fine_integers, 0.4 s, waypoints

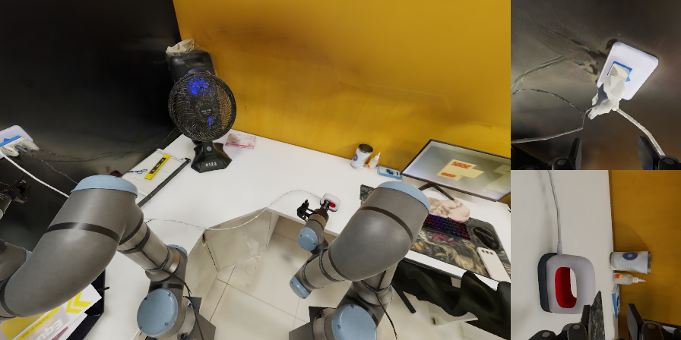R 497 -336 145, 80 -50 -34, 29 -18 94, 37. L 303 826 486, 89 44 -5, -14 38 91, 54. Camera -73 11 965, 69 3 -73, 6 -100 2
49698,-33567,14467,17272,9577,6773,3688,30311,82616,48580,6004,16652,12157,5393

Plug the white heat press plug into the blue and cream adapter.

49680,-33558,14469,17279,9579,6771,3654,29835,81927,48694,6016,16644,12172,5447
